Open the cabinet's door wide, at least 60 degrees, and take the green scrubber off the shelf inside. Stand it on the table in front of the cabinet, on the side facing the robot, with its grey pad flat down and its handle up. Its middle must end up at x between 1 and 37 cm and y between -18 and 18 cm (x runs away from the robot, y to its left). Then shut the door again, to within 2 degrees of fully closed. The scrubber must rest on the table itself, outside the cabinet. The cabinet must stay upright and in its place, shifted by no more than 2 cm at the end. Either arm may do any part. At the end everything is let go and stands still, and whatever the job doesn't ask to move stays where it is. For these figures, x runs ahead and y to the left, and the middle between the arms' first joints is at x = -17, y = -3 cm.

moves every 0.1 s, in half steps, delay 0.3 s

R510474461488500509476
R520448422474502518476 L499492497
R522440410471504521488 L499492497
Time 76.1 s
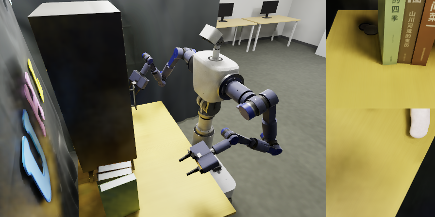C534 R434703612447583483427465560082e496712670 L524701415412534468466499594082e663714464

R522440410471504521500e500512449 L500496500
R522438412471502521500e503510452 L500496500
R522438412471502521500 L499494497
R522440410470502519500 L500496500
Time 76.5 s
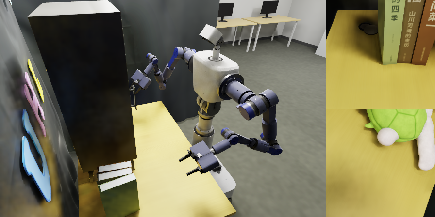C534 R439694597437572471432468566060e496714664 L524701415412534468466499594082e663714464

R520440418477500523500e417418534
R521436414474502525500e463476461
R522434410473502522500
R524436411471502521500
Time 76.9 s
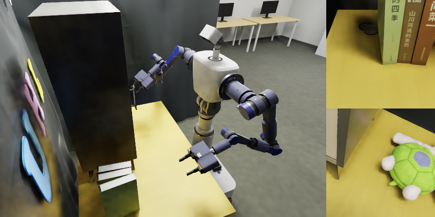C534 R444682577427554457438475574059e488707666 L524701415412534468466499594082e663714464

R524436411469502521500
R526438412470502519500
R526438412470502519500
R526436412469502521500
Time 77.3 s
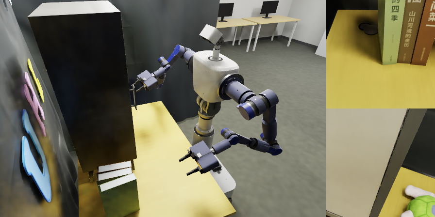C534 R449666555418527449443481580059e489709649 L524701415412534468466499594082e663714464

R525436413471502521500e536512426
R513464452483502511500e516502457
R503488491
R499494502
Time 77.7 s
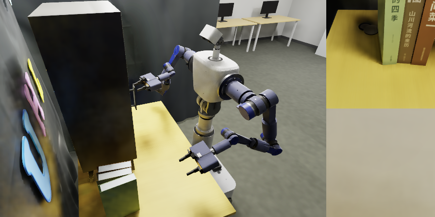C534 R453655538416506446446490584059e496715635 L524701415412534468466499594082e663714464

R499494502
R499494504
R497496503
hold
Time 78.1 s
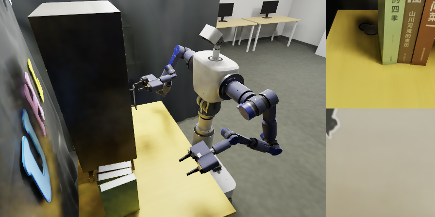C534 R455652534416501446446492584059e498715630 L524701415411534468466499594082e663714464

hold
R498500493e498498493
R496506471497502497500e497494478
R496510441495504496500e499490455
R499512416492504497500e501484439
R507510398492502499500e500480430
R520504386492502504500e502472420
R533498382491502507500e505468417
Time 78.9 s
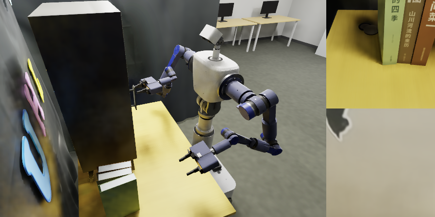C534 R454654525414501449448496586059e498713623 L524701415411534468466499594082e663714464

R543490384491500512500e506466419
R549484396493498514500e507464428
R549480414494496515500e509468441
R541482434495496513500e508476456
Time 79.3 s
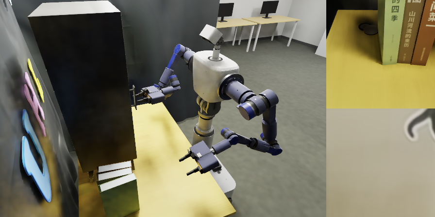C534 R458656501413495450450501587059e499708607 L524701415411534468466499594082e663714464

R525490462497498509500e505484474
R511496487e502494490
hold
hold
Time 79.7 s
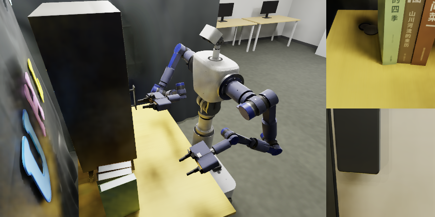C534 R467652484415485449448500586059e500702595 L524701415411534468466499594082e663714464

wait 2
R481486487498500499493
R463470474499500497493
R463468474
R468472478
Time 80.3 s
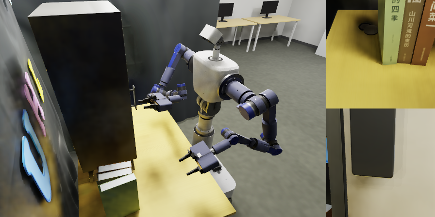C534 R467652483416483449448499585057e500701594 L524701415411534468466499594082e663714464

R475478482
R481484487
R486490491
R492492493
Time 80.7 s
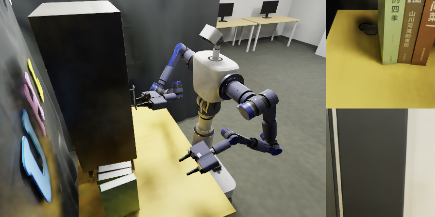C534 R460645478416484449448500586053e498696590 L524701415411534468466499594082e663714464

R495496496500500500460
R498500499500500500460
R500500500500500500462
R500500500500500500470
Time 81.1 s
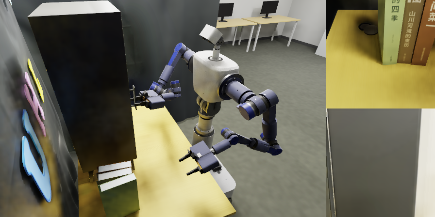C534 R457643476416484449448500586046e497694588 L524701415411534468466499594082e663714464

R500502500502502501470
R500500500500502500470
hold
hold
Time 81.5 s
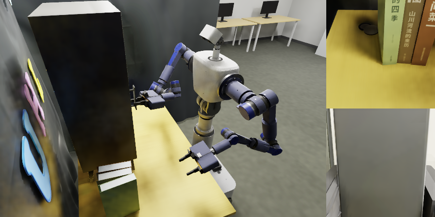C534 R458643475416484449448500585031e497694588 L524701415411534468466499594082e663714464

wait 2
R511500506500496500490
R521500512501490503490
R523500513499490502490
R523500513500490500490
R525500513502490501490
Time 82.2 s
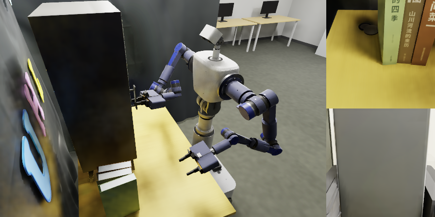C534 R459643476417484447446500584031e497694589 L524701415411534468466499594082e663714464

R524500515501490503490
R522500515499490502490
R512500507
R512498509502496501490
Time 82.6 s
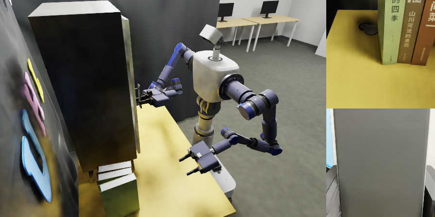C534 R465643479421484441440500580031e495697593 L524701415411534468466499594082e663714464

R520498516502492501490
R522500516500490500490
R522500516500492500490
R522500516502492501490
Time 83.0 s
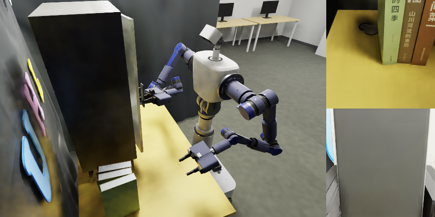C534 R469643482425484435435500576031e493698598 L524701415411534468466499594082e663714464

R522500516501490503490
R522500516499490502490
R512500509
R511500510502496501490
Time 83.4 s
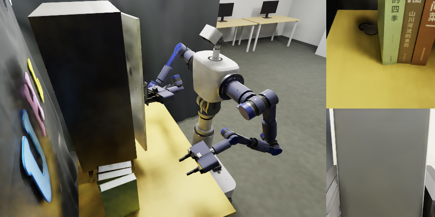C534 R474643485430484431430500571031e491700602 L524701415411534468466499594082e663714464

R517498517502492501490
R518498520500490500490
R518500520500490500490
R518500520499492502490
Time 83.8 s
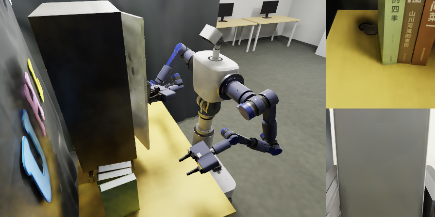C534 R477643487433484427426500567031e489700606 L524701415411534468466499594082e663714464

R520500520499492502490
R520500520502490501490
R518500520502490501490
R516500521500492500490
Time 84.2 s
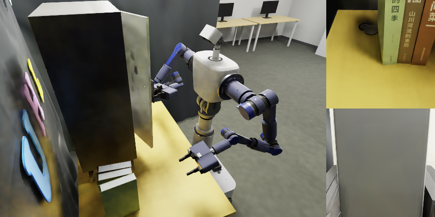C534 R481643491439483422421500562031e486701611 L524701415411534468466499594082e663714464

R516500521500492500490
R516500521500490500490
R516500521500490500490
R515502523499490502490
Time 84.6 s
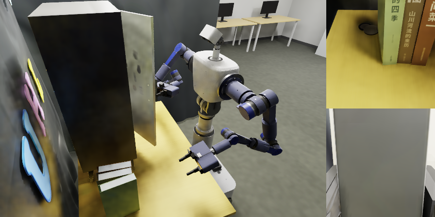C534 R486643496445484418417500556031e484701617 L524701415411534468466499594082e663714464

R515500523499490502490
R515500523502492501490
R513500524502492501490
R513500524500490500490
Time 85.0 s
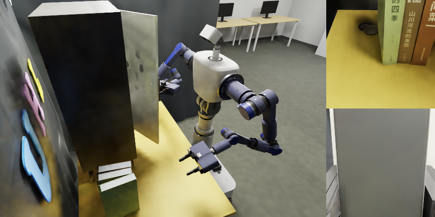C534 R489643501452483414413500549031e480700624 L524701415411534468466499594082e663714464

R514500524500490500490
R513502524500492500490
R513500524500492500490
R513500524500490500490
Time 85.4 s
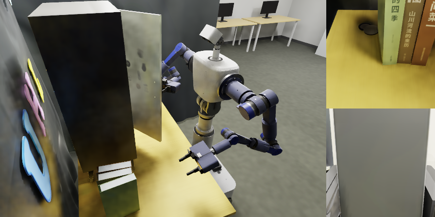C534 R493643506458484411409500542031e477698631 L524701415411534468466499594082e663714464

R513500524499490502490
R510500525500492500490
R510500525500492500490e477470540
R510500525500490500490e475466544
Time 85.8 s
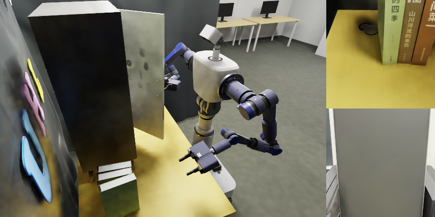C534 R496643511465483408407500536031e474695639 L524701415411534468466499594082e663714464

R510500525500490500490
R508500524500492500490
R508500524500492500490
R509500527500490500490
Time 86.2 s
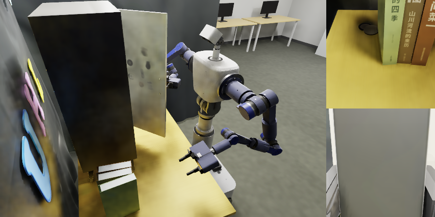C534 R499643516472483406404500529031e470690648 L524701415411534468466499594082e663714464

R507500528500490500490e487464553
R505500527500490500490
R507500526500490500490
R506500525500492500490
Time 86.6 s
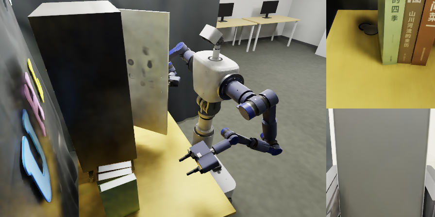C534 R501643522479483404402500522031e468685658 L524701415411534468466499594082e663714464

R505500527500492500490
R507500528500490500490
R503500527500490500490
R503500527500492500490
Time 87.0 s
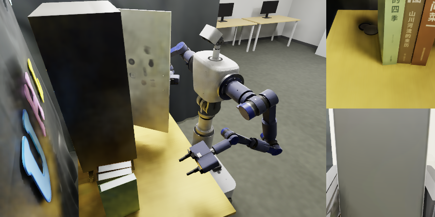C534 R503643528487483402401500514031e467678671 L524701415411534468466499594082e663714464

R503500527500492500490
R503500527500492500490e509460552
R502500529500490500490e511460551
R501500526500490500490
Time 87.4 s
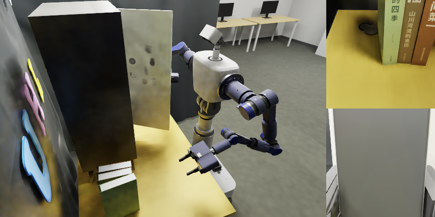C534 R504643534494483402400500506031e469671683 L524701415411534468466499594082e663714464

R500500523501492498490
R500500517
R499500515500496500490
R498498516500494500490
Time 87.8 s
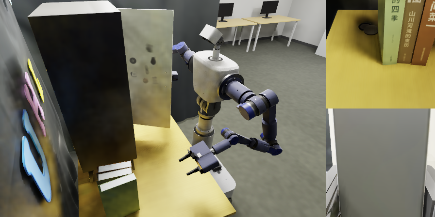C534 R505643540501483401400500499031e471664693 L524701415411534468466499594082e663714464

R498500516500494500490
R499500515
R499498515500496500490
R498500512
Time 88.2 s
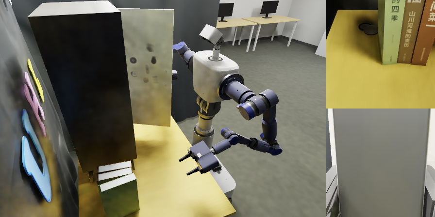C534 R505643543504484401400500496031e474661698 L524701415411534468466499594082e663714464

R498500510501496498490
R498500510
R498498510498498499490
R499498508498498499490
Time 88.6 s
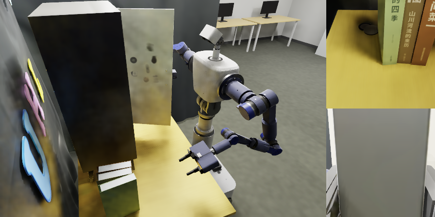C534 R505643546508484402400500492031e477659703 L524701415411534468466499594082e663714464

R500500506501498498490
R498500506501498498490
R498498506
R500498506500498500490
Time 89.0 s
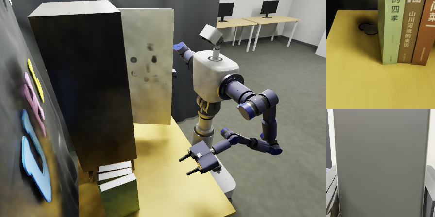C534 R505643548510483402400500490031e479658705 L524701415411534468466499594082e663714464

R499500504
R499500504
R501498504500498500490
R499498504
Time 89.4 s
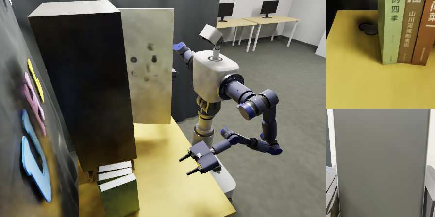C534 R505643549511483402401500489031e481657707 L524701415411534468466499594082e663714464

R498500506500498500490
R498500506
R499498504
R499498504500498500490
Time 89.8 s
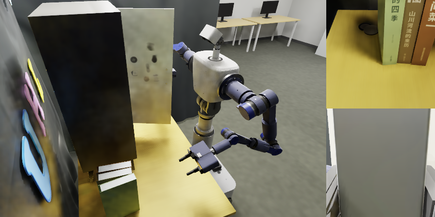C534 R505643550512483402401500488031e481656708 L524701415411534468466499594082e663714464

R499500504
R501498504
hold
hold
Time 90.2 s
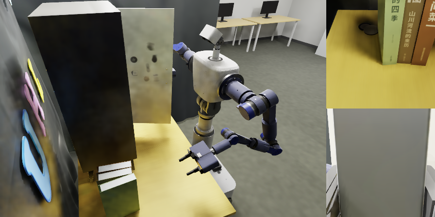C534 R505643551514483402401500486031e483656709 L524701415411534468466499594082e663714464

hold
hold
L476478525492512493474
L453458553482524485474
L444446558480526486486
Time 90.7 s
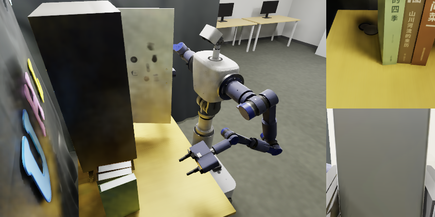C534 R505643551514484402401500486031e483656710 L524701415411534468466499594082e661715462

L444444558480526486500
L443444558480526486500
L443442558480526486500
L444442558480526486500
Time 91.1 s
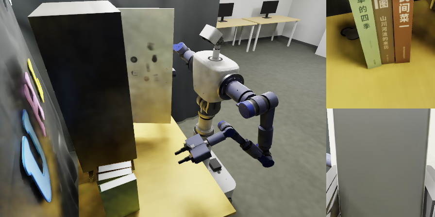C534 R505643551514484402401500486031e483656710 L515693426411541479483513598058e643722446

L443442558480526486500
L443442556480526486500
L444440558481526487500
L444442558481526487500
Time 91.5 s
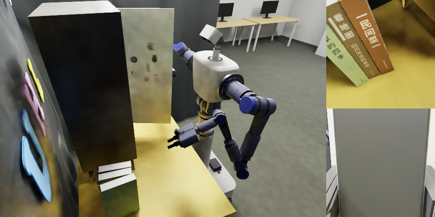C534 R505643551514484402401500486031e483656710 L504682439414549490505529596057e602723429

L444442560480526486500
L446444561480526486500
L446444561481526487500
L448444560482526485500
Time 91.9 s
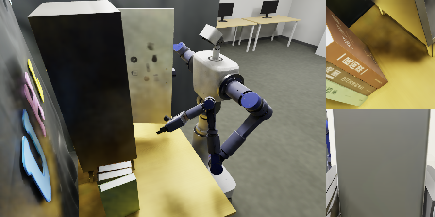C534 R505643551514484402401500486031e483656710 L492671451419559499528540587057e566710427

L448446560480526484500e414398502
L471466534490514492500e454438492
L494488504
hold
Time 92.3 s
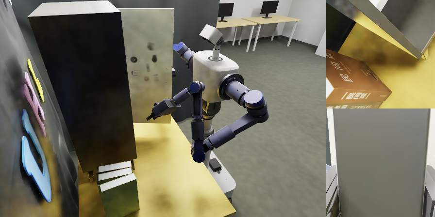C534 R505643551514484402401500486031e483656710 L479659467429570506553548570057e543692430

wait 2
L495500507498504499500e498496499
L484500526492512497500e489482500
L469502550485520494500e478466501
L457506570478528490500e470448502
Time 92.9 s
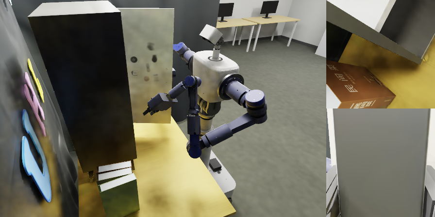C534 R505643551514484402401500486031e483656710 L478657468429570507554548568057e537684430

L450512579475532487500e463432501
L446516584474536484500e461420503
L444522582473536481500e461410507
L444524571473532480500e464402512
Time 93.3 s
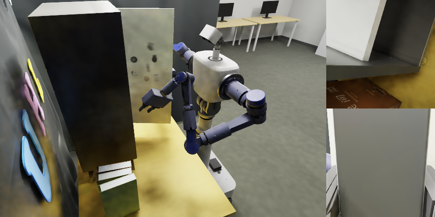C534 R505643551514484402401500486031e483656710 L470659479435576509568552552057e534677430

L443524558475528480500e467394514
L439518539481520482500e474394514
L436510519487514483500e480394518
L434496506490508488500e486398520
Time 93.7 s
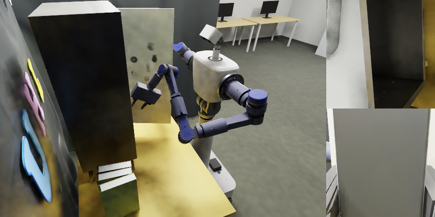C534 R505643551514484402401500486031e483656710 L458665496450586508585548521057e526658431

L434484495494502493500e494404521
L435472485e499412521
L439464480e501426520
L449460481502496501500e503440520
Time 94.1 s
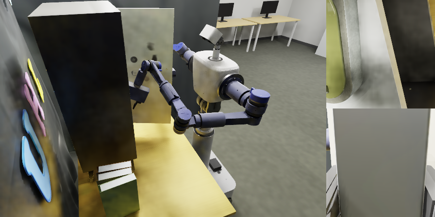C534 R505643551514484402401500486031e483656710 L444667500461592504592539508057e522636435

L463466484501496503500e503456514
L478478490e504474506
L491492497e501490503
hold
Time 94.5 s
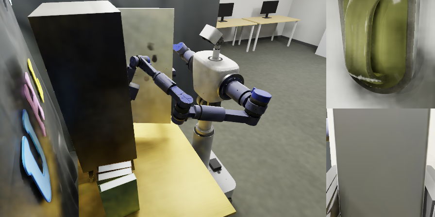C534 R505643551514484402401500486031e483656710 L432660496461592504592538509057e522622439

hold
hold
hold
L496510501502498501489
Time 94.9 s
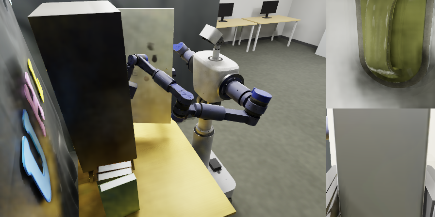C534 R505643551514484402401500486031e483656710 L430659495460592503592539509057e522619440

L492522499502498501489
L488524498500500500495
L487524500
L490522498
L492520499
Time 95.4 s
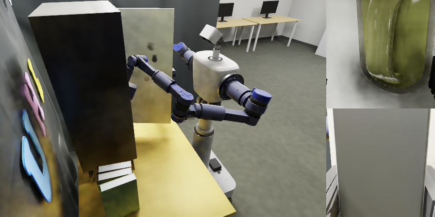C534 R505643551514484402401500486031e483656710 L429660495460592504591540510048e522620440

L494516500
L494514500500498500500
L494512500
L494512500
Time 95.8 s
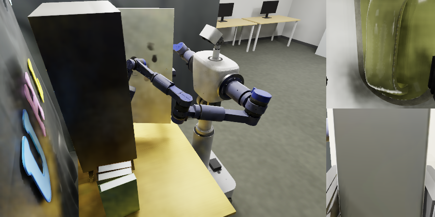C534 R505643551514484402401500486031e483656710 L427665495460592504591540510048e522622441

L494512500
L496512499
L496510499
L496508501
